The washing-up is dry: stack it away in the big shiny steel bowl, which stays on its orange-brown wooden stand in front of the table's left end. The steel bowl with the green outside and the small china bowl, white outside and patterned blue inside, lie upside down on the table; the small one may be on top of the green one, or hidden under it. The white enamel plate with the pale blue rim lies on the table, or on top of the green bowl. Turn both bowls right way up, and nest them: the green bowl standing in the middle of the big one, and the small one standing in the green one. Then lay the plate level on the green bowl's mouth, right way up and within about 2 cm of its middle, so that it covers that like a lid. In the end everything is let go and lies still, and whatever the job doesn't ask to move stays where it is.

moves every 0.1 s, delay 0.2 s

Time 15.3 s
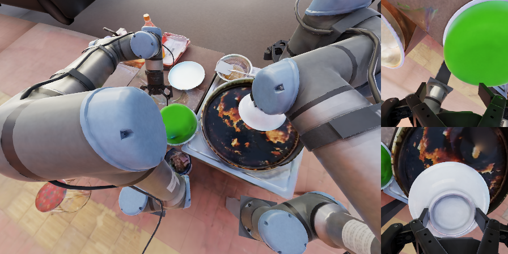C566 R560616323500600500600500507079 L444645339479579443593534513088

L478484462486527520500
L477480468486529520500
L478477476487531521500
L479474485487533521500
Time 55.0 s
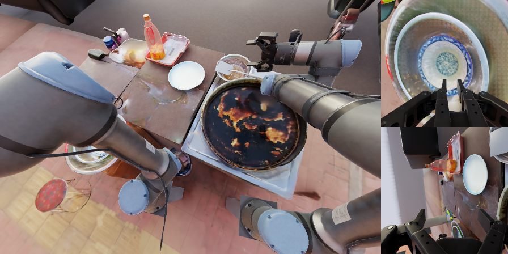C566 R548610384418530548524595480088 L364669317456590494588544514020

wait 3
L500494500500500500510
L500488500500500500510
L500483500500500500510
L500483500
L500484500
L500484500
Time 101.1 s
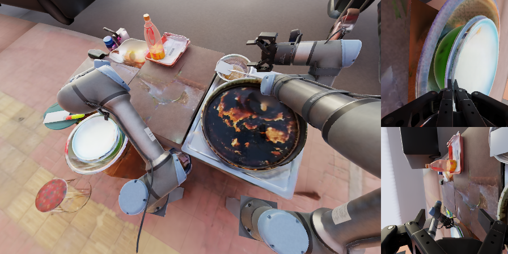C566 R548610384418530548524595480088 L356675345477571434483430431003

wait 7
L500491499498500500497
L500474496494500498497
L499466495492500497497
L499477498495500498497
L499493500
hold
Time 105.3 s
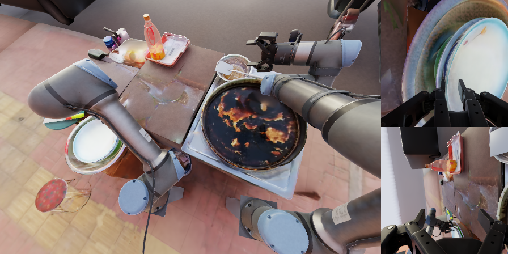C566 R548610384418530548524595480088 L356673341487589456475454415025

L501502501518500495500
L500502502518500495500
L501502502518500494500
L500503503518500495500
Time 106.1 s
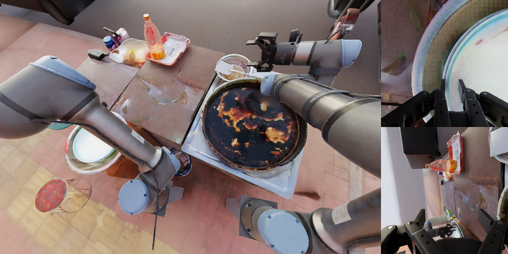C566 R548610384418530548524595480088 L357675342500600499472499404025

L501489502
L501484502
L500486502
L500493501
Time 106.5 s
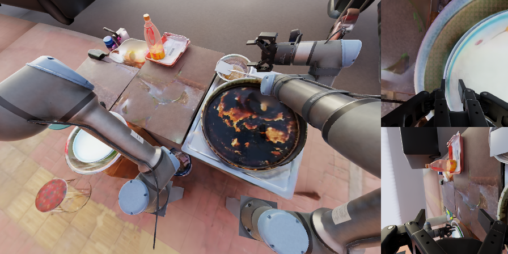C566 R548610384418530548524595480088 L357672343500600498472498404025

hold
hold
hold
L497479497
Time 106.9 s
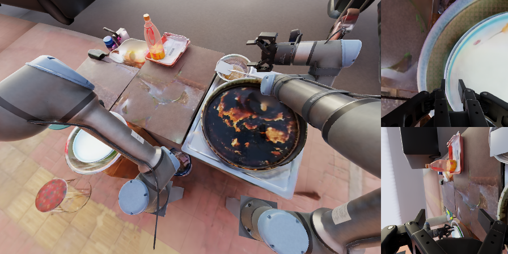C566 R548610384418530548524595480088 L357670343500600498472498404025

L492435487
L490395476
L494402474
L499448485
L500487495
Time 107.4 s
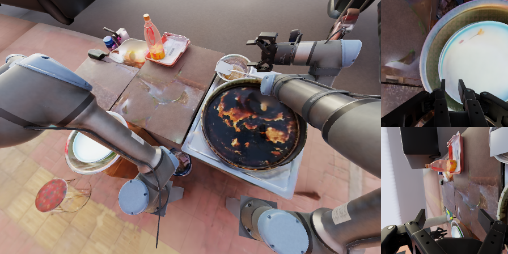C566 R548610384418530548524595480088 L354641337500600498472498404025

hold
hold
hold
hold
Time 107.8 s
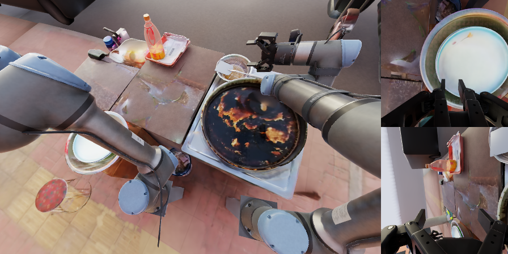C566 R548610384418530548524595480088 L355638335500600498472498404025

hold
hold
hold
hold
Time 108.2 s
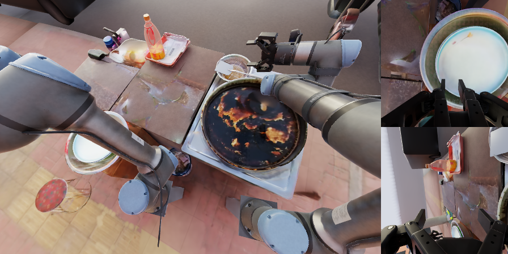C566 R548610384418530548524595480088 L355638335500600498472498404025

hold
hold
hold
hold
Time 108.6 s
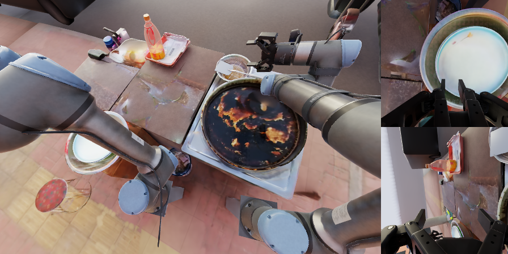C566 R548610384418530548524595480088 L354638335500600498472498404025

hold
hold
hold
hold
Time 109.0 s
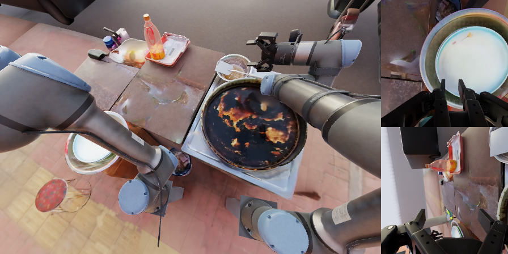C566 R548610384418530548524595480088 L354638335500600498472498404025

done
